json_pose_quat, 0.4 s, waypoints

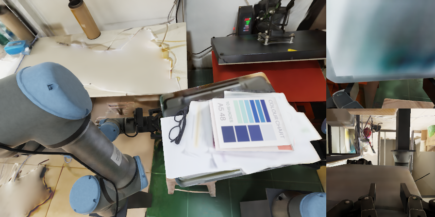R 209 -350 182, -7 99 -14, -100 -7 -2, 36. L 331 105 178, 19 -96 -21, -98 -20 1, 86. Camera -4 3 936, 47 17 -87, 8 -99 -15
{"right": {"position": [0.209, -0.350, 0.182], "rotation": [0.452, -0.558, 0.510, 0.474], "gripper": 0.036}, "left": {"position": [0.331, 0.105, 0.178], "rotation": [0.402, 0.605, -0.490, 0.481], "gripper": 0.086}}

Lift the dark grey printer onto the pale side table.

{"right": {"position": [0.216, -0.335, 0.203], "rotation": [0.454, -0.555, 0.513, 0.472], "gripper": 0.035}, "left": {"position": [0.346, 0.120, 0.199], "rotation": [0.397, 0.605, -0.499, 0.476]}}
